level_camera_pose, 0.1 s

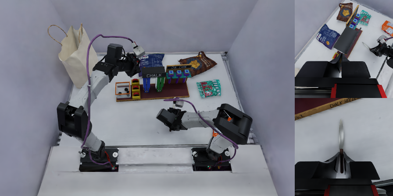R 148 935 383, 13 73 67, 98 2 -20, 12. L -47 687 565, 72 50 49, 56 1 -83, 0. Camera 954, 0 87 49, 100 0 0
R537734346513573567598502480012 L488672391572550549556501417000

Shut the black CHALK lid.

R538734346514573567598500480000
